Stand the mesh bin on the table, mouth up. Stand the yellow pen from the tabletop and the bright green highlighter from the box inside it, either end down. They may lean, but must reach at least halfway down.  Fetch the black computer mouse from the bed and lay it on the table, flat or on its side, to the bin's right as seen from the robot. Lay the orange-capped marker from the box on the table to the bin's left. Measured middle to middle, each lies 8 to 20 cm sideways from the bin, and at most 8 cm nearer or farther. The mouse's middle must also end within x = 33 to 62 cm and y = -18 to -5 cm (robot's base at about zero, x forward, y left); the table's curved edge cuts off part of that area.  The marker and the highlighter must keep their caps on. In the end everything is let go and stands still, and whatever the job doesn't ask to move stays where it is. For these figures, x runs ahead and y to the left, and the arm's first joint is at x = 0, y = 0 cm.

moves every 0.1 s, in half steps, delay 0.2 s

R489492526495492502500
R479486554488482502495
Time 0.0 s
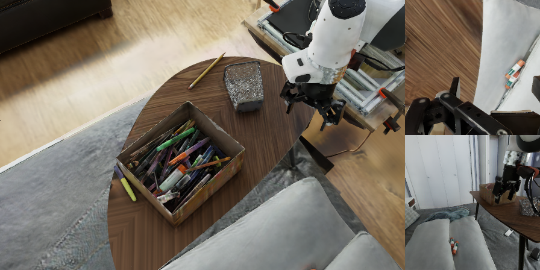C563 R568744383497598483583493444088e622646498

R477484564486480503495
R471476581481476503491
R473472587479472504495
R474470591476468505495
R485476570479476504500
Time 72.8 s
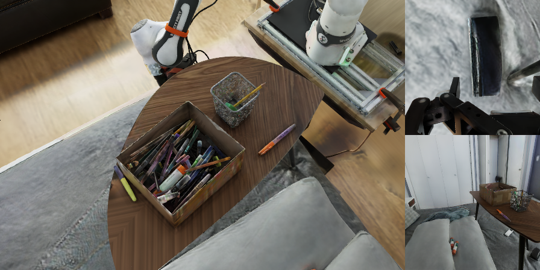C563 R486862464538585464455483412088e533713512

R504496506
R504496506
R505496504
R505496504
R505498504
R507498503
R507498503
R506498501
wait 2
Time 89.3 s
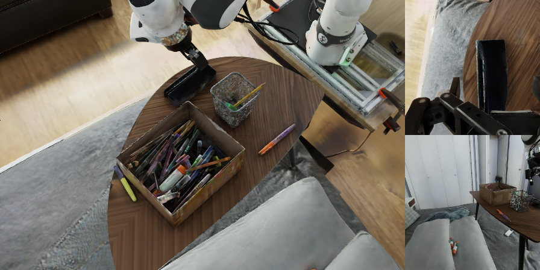C563 R496737428522594528568506427088e575653480

hold
hold
hold
hold
hold
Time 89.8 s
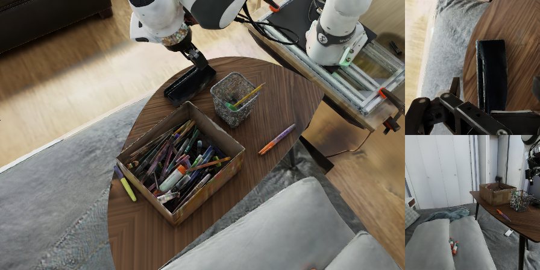C563 R496737428522594528568506427088e575653480

done
